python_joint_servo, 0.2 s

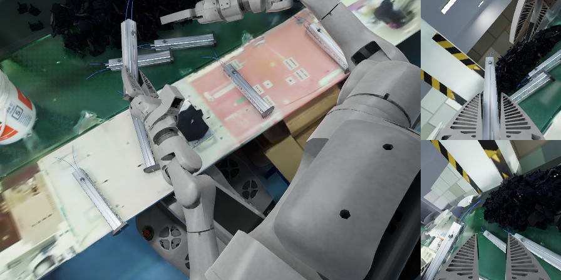R joints -84 -48 27 -110 95 -54 -7, 438 -320 197, 79 42 -46, 10 -81 -58, 61. L joints 85 6 43 -119 57 29 -2, 394 -104 184, 93 -35 -11, -31 -57 -76, 39. Base. Camera -76 102 834, 23 -28 -93, -76 -65 0
right.servo_j([-1.463, -0.838, 0.470, -1.922, 1.654, -0.948, -0.128])
right.gripper.move(0.061)
left.servo_j([1.476, 0.113, 0.749, -2.080, 1.000, 0.507, -0.042])
left.gripper.move(0.039)
base.move(0.000, 0.000, 0.000)

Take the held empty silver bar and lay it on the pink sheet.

right.servo_j([-1.487, -0.729, 0.503, -2.025, 1.830, -0.914, -0.382])
right.gripper.move(0.063)
left.servo_j([1.433, 0.052, 0.813, -2.024, 1.069, 0.562, -0.044])
left.gripper.move(0.000)
